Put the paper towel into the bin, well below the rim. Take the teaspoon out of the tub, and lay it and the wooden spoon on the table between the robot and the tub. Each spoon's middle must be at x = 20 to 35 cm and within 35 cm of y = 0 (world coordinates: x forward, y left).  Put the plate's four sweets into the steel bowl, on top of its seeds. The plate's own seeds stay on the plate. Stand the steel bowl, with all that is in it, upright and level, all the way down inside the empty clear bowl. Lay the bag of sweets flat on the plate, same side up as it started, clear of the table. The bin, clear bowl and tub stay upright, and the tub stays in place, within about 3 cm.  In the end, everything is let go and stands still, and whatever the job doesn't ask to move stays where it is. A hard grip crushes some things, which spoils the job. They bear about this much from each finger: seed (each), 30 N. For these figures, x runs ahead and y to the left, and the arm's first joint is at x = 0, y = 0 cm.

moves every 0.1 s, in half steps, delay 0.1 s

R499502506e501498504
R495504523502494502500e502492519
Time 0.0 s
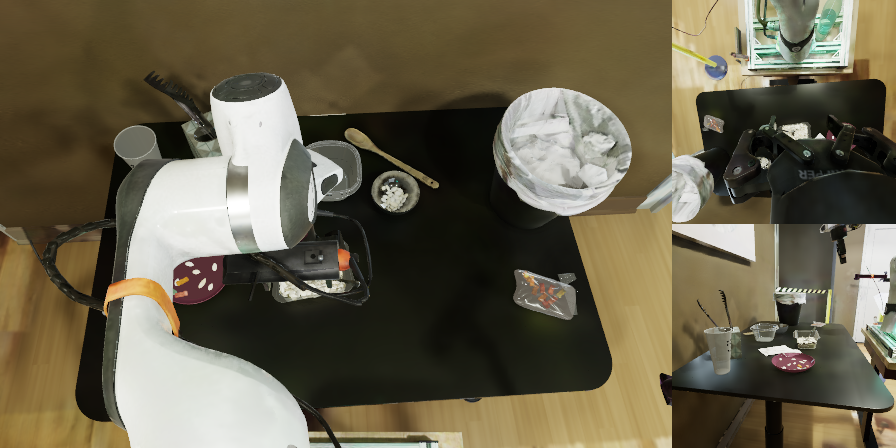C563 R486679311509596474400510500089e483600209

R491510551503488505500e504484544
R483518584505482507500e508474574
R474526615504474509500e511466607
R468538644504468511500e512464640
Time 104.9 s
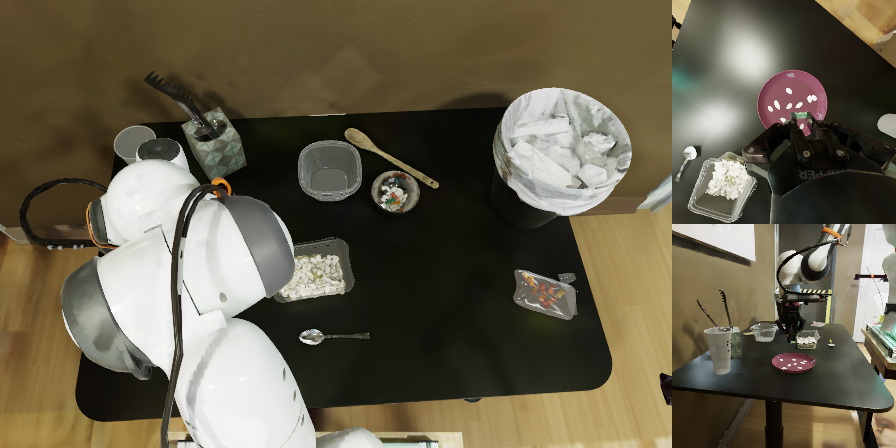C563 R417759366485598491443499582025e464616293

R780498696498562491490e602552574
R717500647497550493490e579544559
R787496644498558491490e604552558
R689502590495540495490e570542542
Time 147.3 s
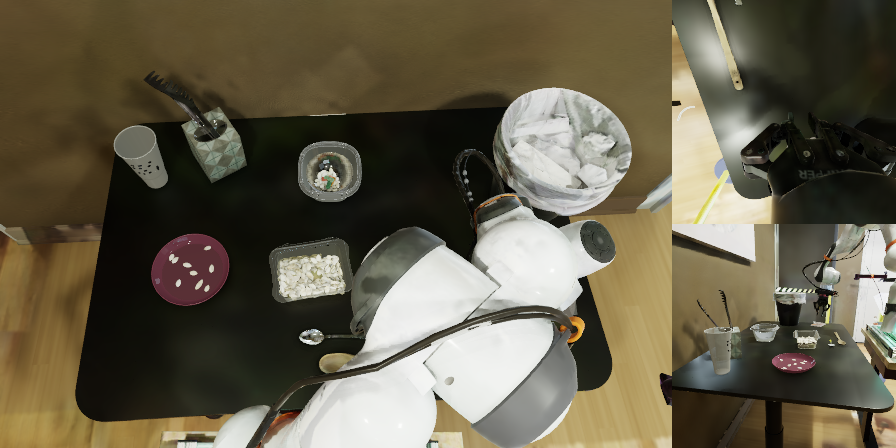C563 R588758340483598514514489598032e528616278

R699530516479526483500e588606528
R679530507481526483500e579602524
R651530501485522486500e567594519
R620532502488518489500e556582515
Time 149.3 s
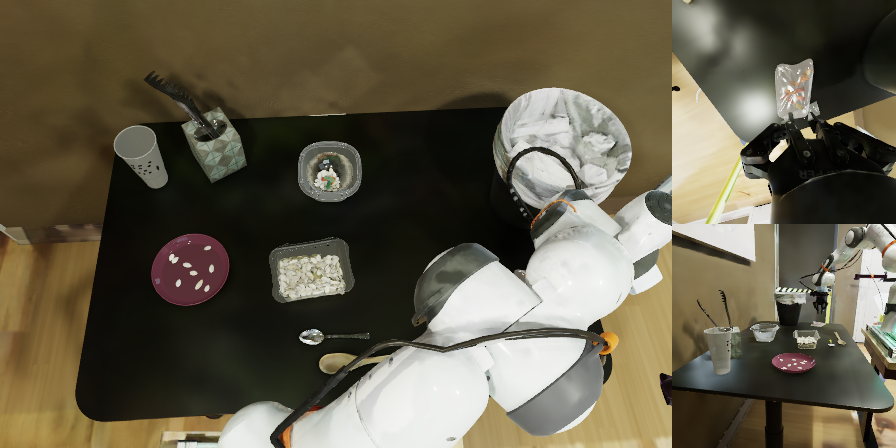C563 R631761340500600500534500594032e545636282

R495496497
R495496497
R495496497
R495496497
R481524502498502502540
R470550506493502503540
R472554508493502503540
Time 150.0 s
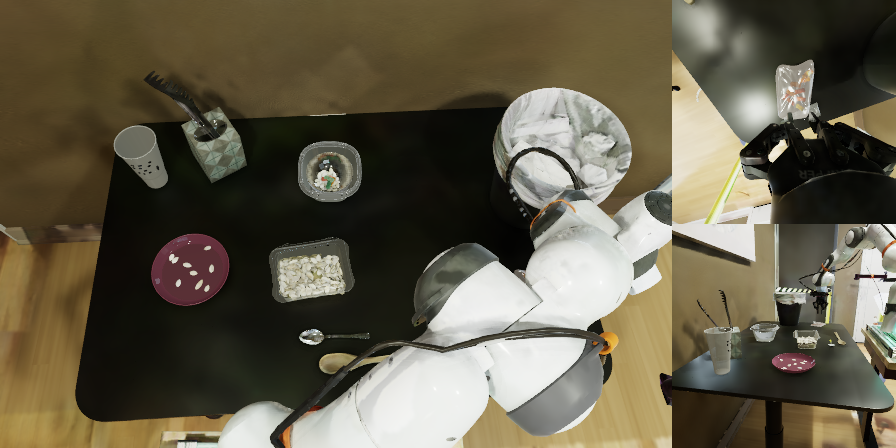C563 R630762340499600499533501594040e545637282

R475572513494504501540
R480588514492506498535
R489578512493508496525
R501588513495508495516
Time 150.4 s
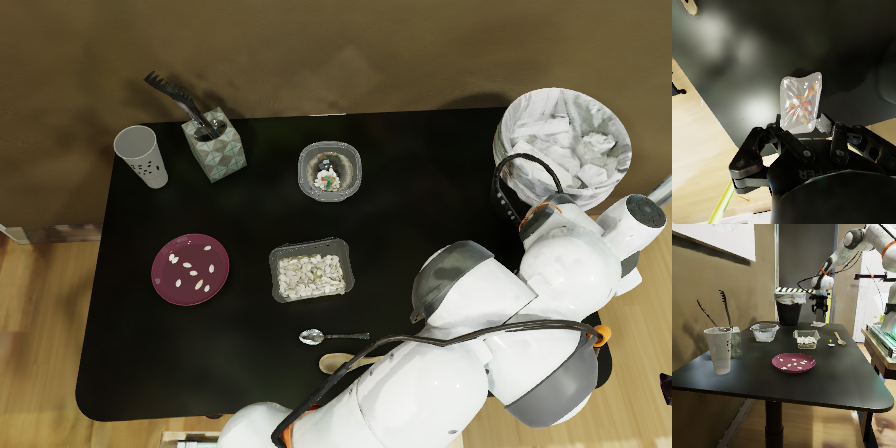C563 R623770340495600496532505595077e545639284

R511594513498506491507
R520580513498506491500
R524570514498506491500
R526556514498506491500
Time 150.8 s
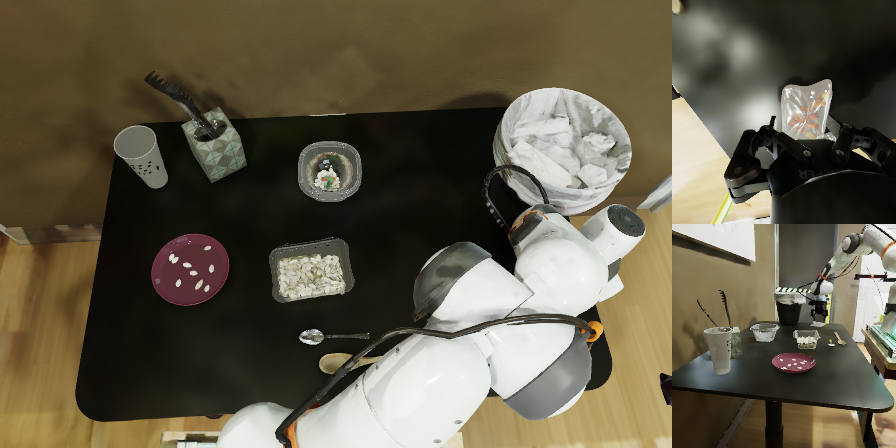C563 R620780340494600495533506594088e546644286

R528538514498504489500
R528526514500504490500
R526520514498504489500
R524518514498504491500
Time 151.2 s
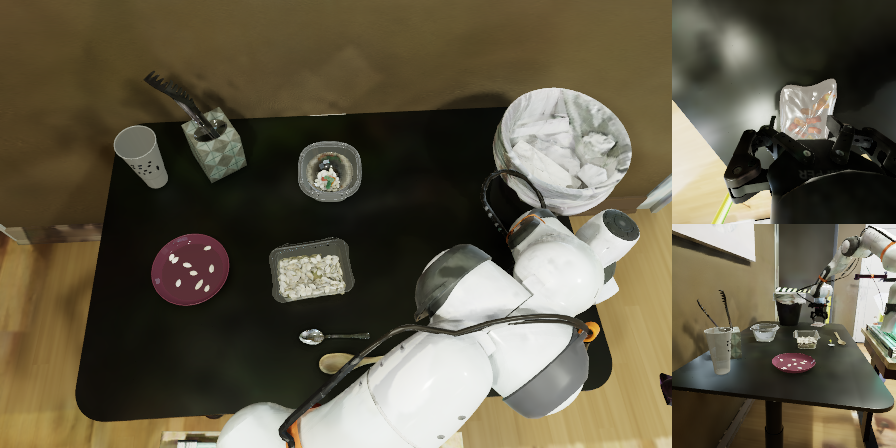C563 R621784341494600495533506594088e547648287

R520518502498504491500
R514518491498504491500
R507516471498502491500
R496512454497500493500
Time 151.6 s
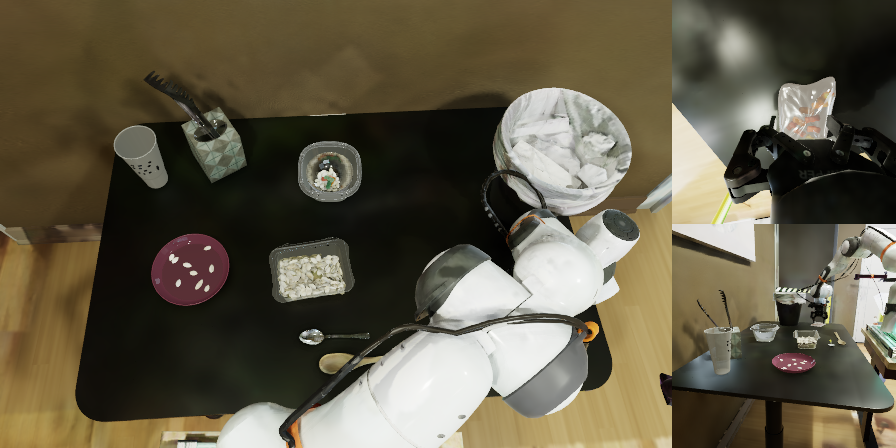C563 R622784340495600496533506594088e547648287

R487508438497498493500
R478502425499496496500
R473494418499494496500
R470488413498492498500
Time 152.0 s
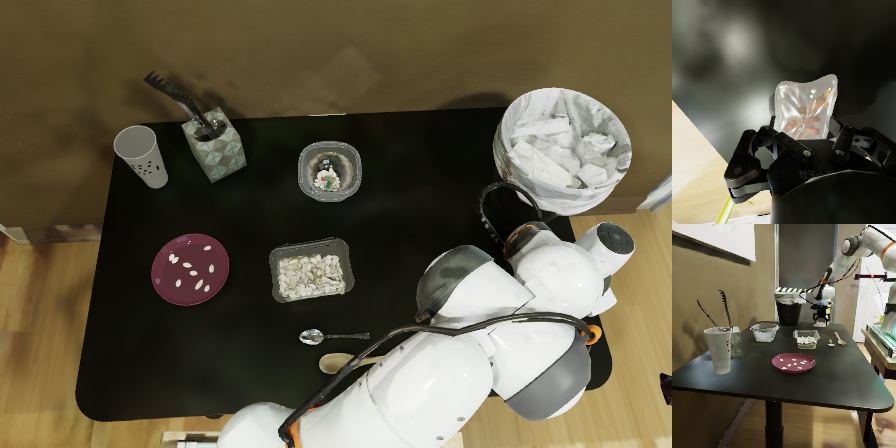C563 R621787334497600495534506594089e547646286

R469486411498490498500
R469486411500490498500
R468486413500490498500
R468486413500490498500
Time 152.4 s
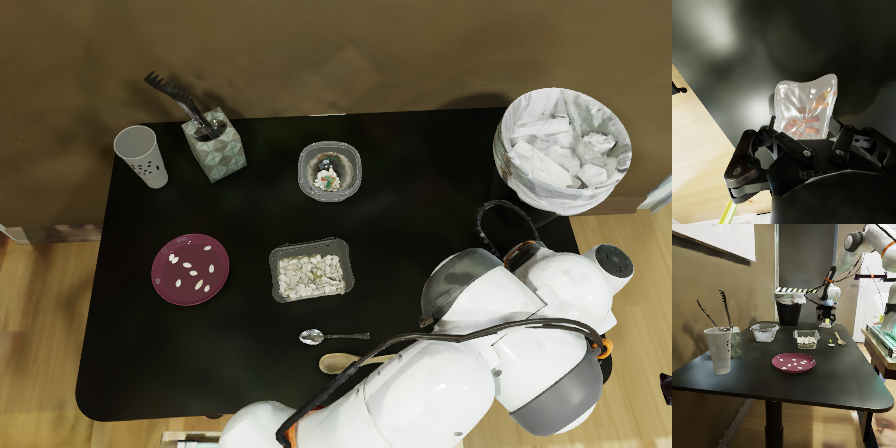C563 R618787323497600495531506595089e547641282

R470486415500490498500
R471486418500492498500
R471486418500492498500
R473484418500490498500
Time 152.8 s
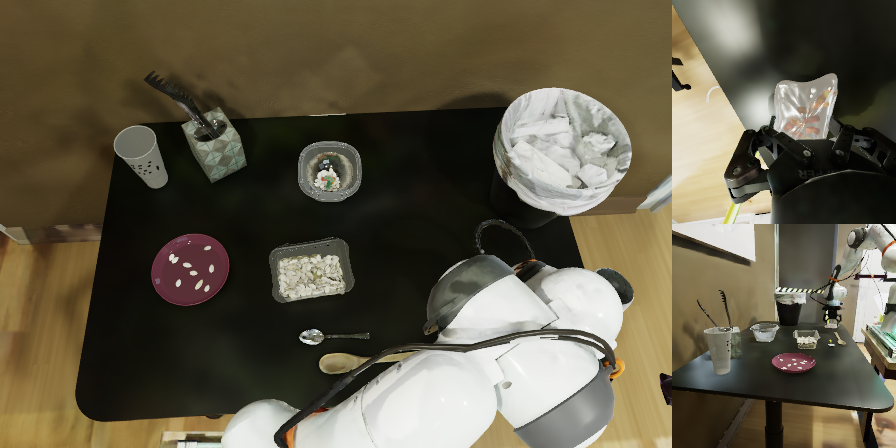C563 R614787310497600495528506596089e547635277

R479484440500492498500
R482484445501492496500
R484484451501492496500
R484486451501492496500
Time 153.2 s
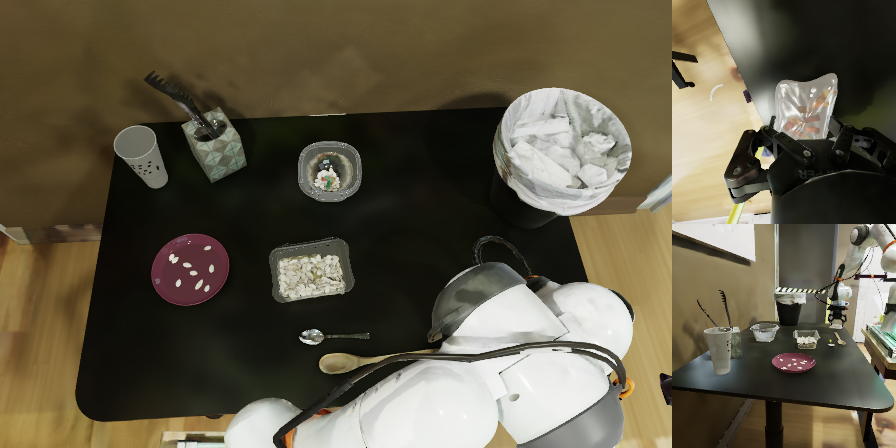C563 R611787302497600495525506597089e547632273

R490488463501494496500
R491488465
R495488468
R495488468
